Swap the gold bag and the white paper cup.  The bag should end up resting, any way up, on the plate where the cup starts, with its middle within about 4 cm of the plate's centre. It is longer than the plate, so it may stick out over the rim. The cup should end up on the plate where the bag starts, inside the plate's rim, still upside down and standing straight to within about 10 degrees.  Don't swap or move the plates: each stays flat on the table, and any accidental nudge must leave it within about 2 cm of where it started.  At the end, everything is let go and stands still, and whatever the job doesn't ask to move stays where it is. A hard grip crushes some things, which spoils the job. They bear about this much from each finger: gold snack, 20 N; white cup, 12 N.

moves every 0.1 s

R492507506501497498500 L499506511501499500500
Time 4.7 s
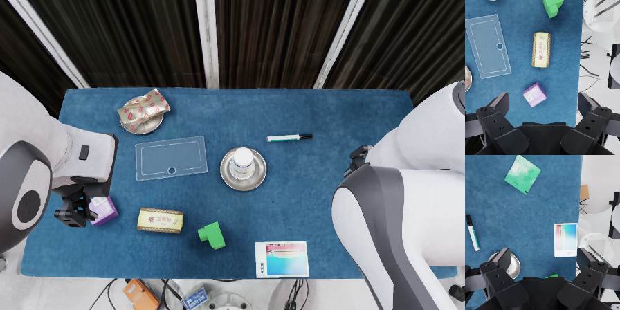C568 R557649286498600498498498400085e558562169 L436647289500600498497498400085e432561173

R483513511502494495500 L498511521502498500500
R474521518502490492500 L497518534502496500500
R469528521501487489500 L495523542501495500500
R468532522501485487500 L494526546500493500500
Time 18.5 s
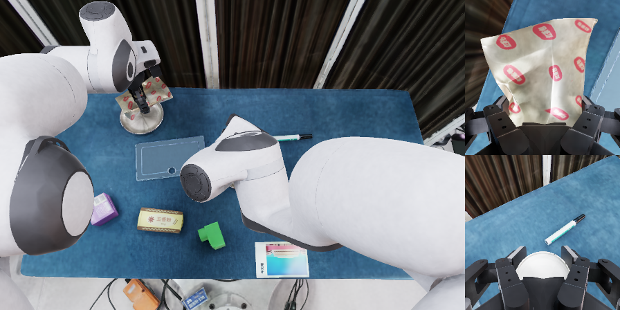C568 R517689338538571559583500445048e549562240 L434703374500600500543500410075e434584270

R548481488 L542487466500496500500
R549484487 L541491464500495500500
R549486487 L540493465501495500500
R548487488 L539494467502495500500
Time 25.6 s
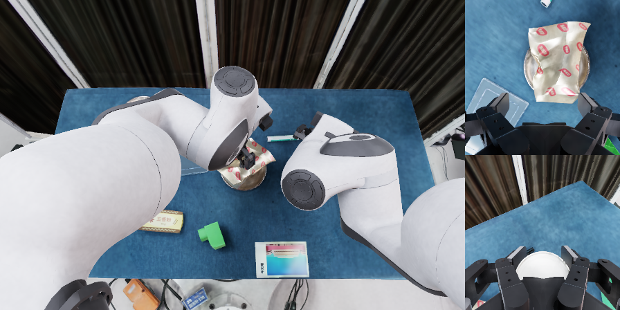C568 R557678335538570561585500448048e555555221 L498694329500600502565502424085e451565243

R454506518498496501500 L450488483497489500500
R456506519498496501500 L451492483497488499500
R456507519498496500500 L452493483497488499500
R456507519498496500500 L454493485498487498500
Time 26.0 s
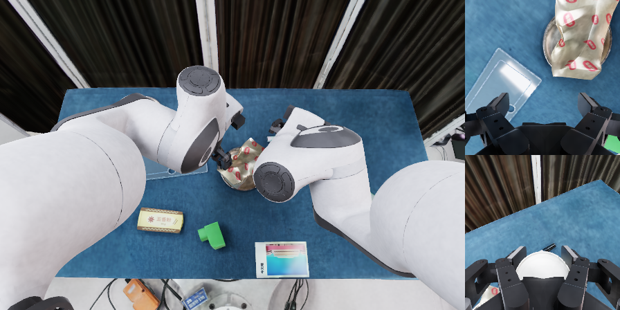C568 R543678340534570563588500452048e554557226 L482693327498600501572502431085e446562239

R455507519498496500500 L454493486499487498500
R455507519498495500500 L455493487500487497500
R455507519498495500500 L456494488500487497500
R455507519498495501500 L456494488500486497500
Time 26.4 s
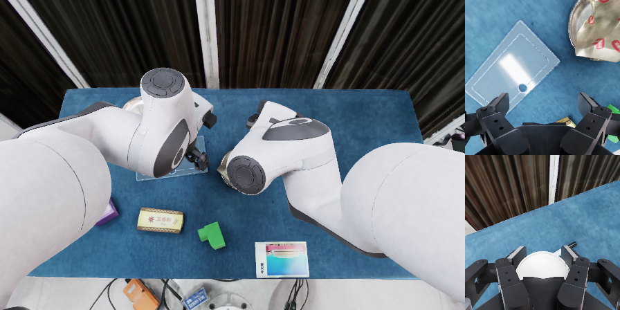C568 R529679345531569565590500457048e552559232 L467693325498600500580502440085e441559235

R455507519498495501500 L456494488500486497500
R455507519498494500500 L456494489500486497500
R455507520498494500500 L457494489500486497500
R454507520497494500500 L457495490500485497500
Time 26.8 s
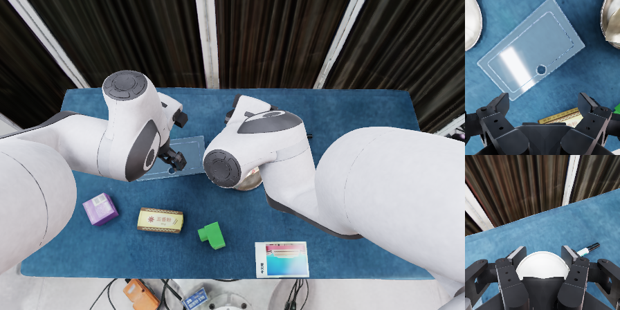C568 R516680350526569567593500464048e550562239 L452693323498600499587502451085e438558232

R454507520497494500500 L458495490501485497500
R454507520498494500500 L458495490501485497500
R454507520498494500500 L458495490501486498500
R454508520498494500500 L458495491501486498500
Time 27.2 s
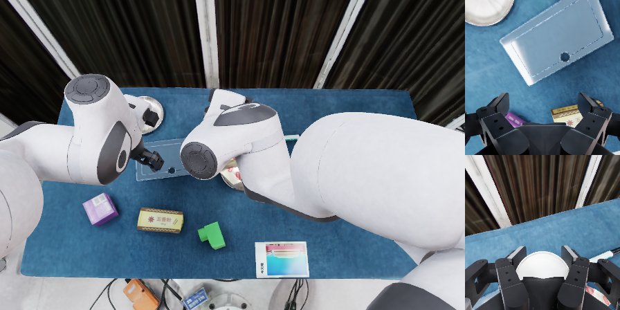C568 R504681354522569569595500470048e548565245 L440693322498600499593502463085e435557230

R453508520498494500500 L458495492501486498500
R453508520497494500500 L457495492501487498500
R453507520497494500500 L456495492500487498500
R453507521497493501500 L456496492500487498500
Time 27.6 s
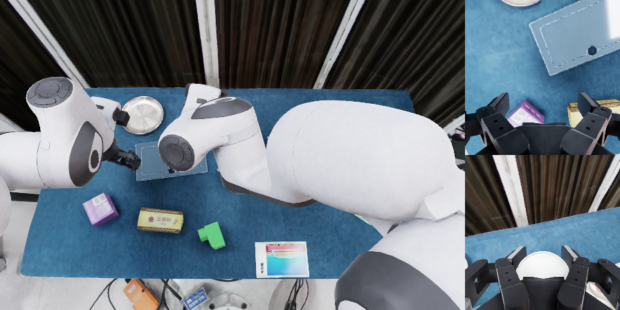C568 R488682360516569570597500478048e545570252 L424692320498600499597502477085e431557229

R453507521498493501500 L456496492501488498500
R453507521498494500500 L457496492501489498500
R453507521498494500500 L457496493501490498500
R452507521498494500500 L457496493501491498500
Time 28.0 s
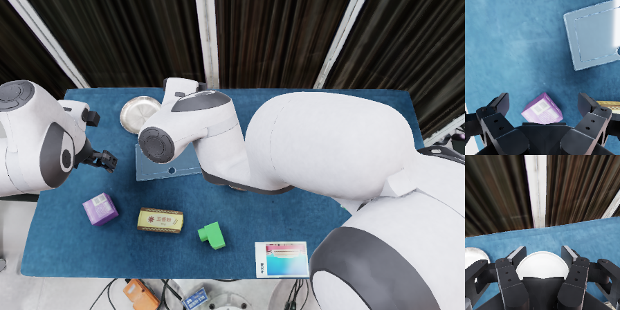C568 R475683365511569571599500485048e541576258 L409692318498600499599502489085e428557228

R451507521497494500500 L457496494501491498500
R452507521497494500500 L456496496501492498500
R452507522498494500500 L456496497501493498500
R452507522498494501500 L456496499501494498500
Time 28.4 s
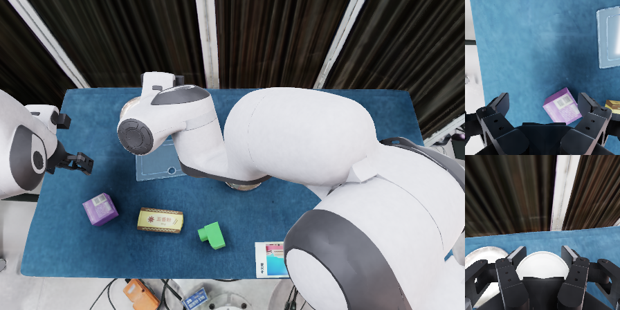C568 R461684370506569572600499492048e536583264 L395692315498600500600502499085e426557228

R451507522498495501500 L457498500500495498500
R451507522497495501500 L471500502500497498500
R451507523497495500500 L484501504
R451508523498495500500 L496501505
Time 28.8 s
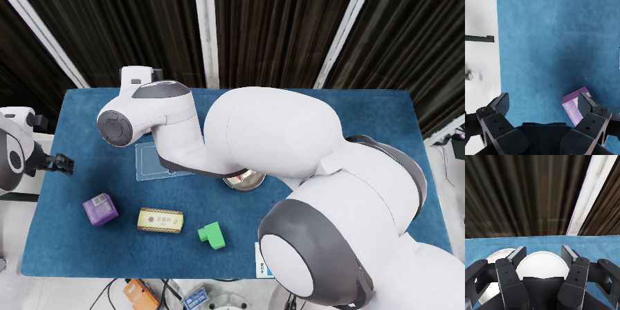C568 R448685374502570572600499498048e530591268 L386691314498600500600502503085e424557228

R451509523498495501500 L502501506499501497500
R452514523498496501500 L502500506499501497500
R453518523498496501500 L503500506499501497500
R459527521498497501500 L502500504
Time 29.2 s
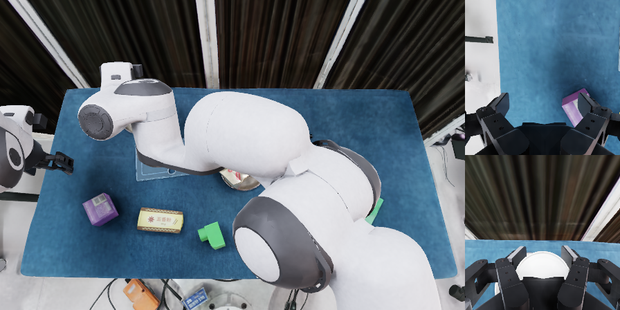C568 R434688379499569572600499503048e523602271 L386691315499600501600501503085e424557229

R466533519498497501500 L502500502
R477529515498498501500 L502500501
R487527513
R493523511
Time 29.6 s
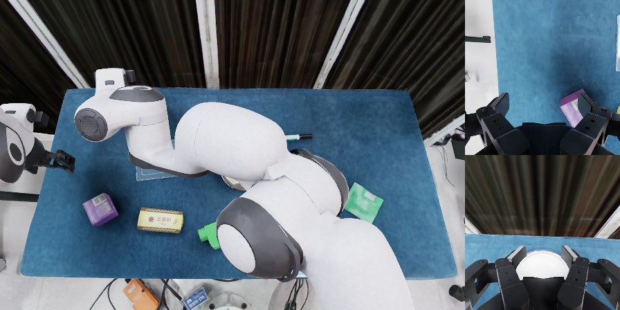C568 R428697381498570571600499505048e519613273 L386692316500600500600500502085e424558230

R495519509
R495516508
R495511506
R495508506
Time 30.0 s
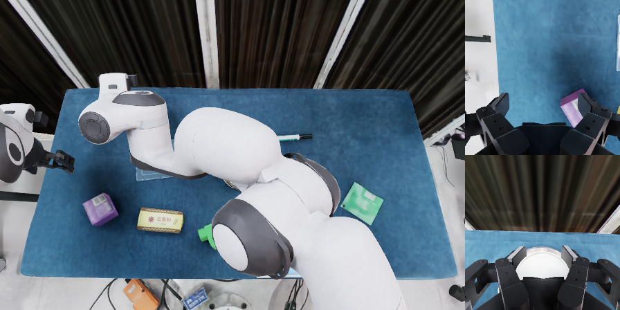C568 R428704382499571571600498504048e517618274 L386691315500600499600500502085e424558230

R495507506
R496506506
R496507505
R495508505
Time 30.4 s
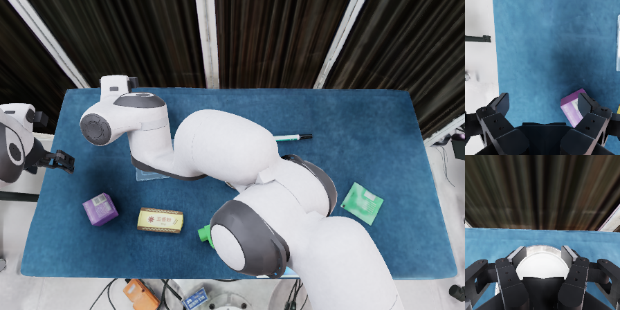C568 R428706382499571570600498503048e516620274 L386692315500600499600500502085e424558230

R495506505
R494503505500498502500
R495502504500498502500
R496502504500498502500
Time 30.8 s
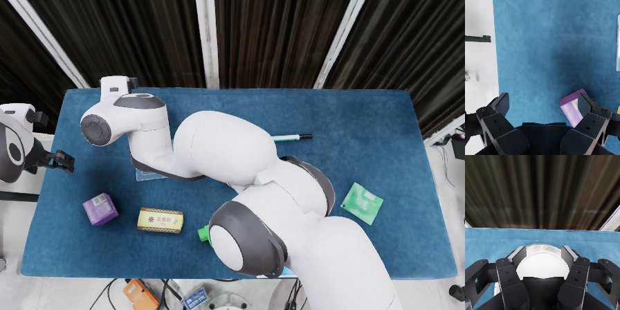C568 R428707382499571571600498503048e516621274 L386692315500600499600500502085e424558230

R496502504500498502500
R496502504500498502500
R497502503
R498502502
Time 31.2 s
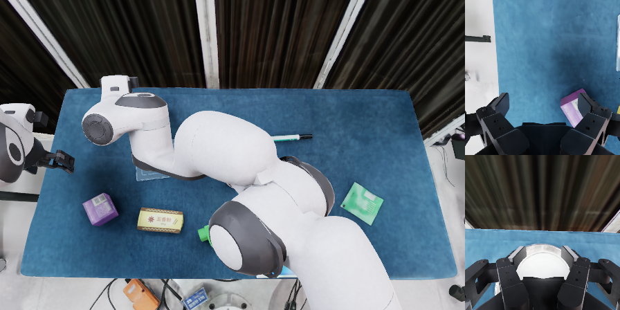C568 R427707383497570571600499504048e516622274 L386692315500600499600500502085e424558230

R499502501
R499501500
hold
R500502499
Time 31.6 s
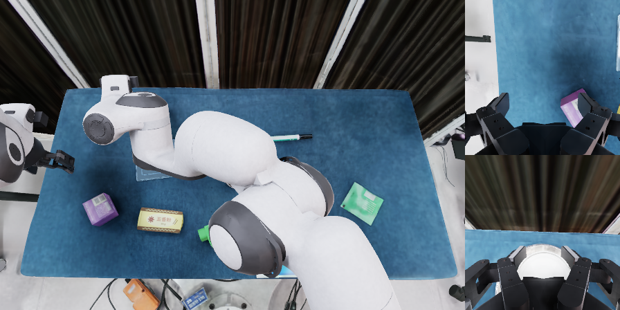C568 R427707384497570571600499505048e516622274 L386691315500600499600500502085e424558230

R500502498
R501502498
R501501498
R501501498
R501501498
R501501499
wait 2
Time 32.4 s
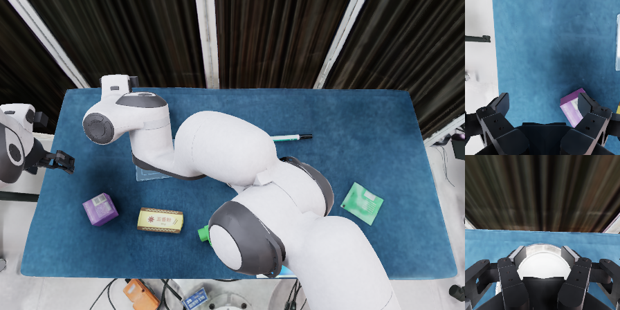C568 R427707383497571571600500505048e516622274 L386691315500600499600500502085e424558230

R501501499500500500537
R501501499500500500537
R500501499500500500533
R500500499500500500525
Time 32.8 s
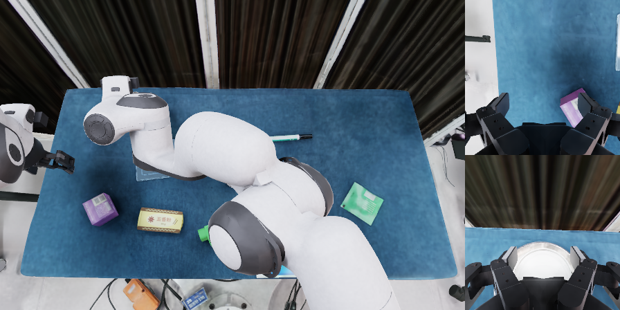C568 R427708383497571570600499505072e516623274 L386691315500600499600500502085e424558230

R500497500500500500517
R500497500500500500509
R500497500
R500497500
R500497500
R500497500
R500497500
R500497500
R500497500
R500487497
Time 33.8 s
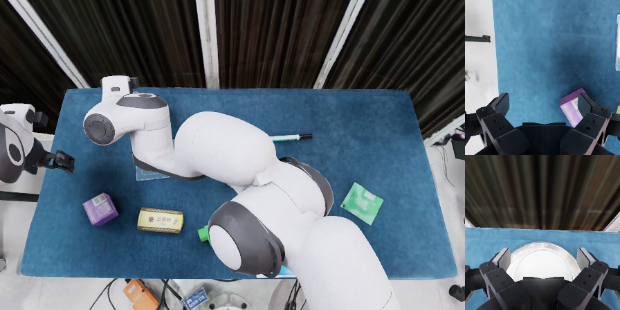C568 R427708383497571570600499505085e516622274 L386691315500600499600500502085e424558230

R500476494
R501467486
R503462478
R506464469
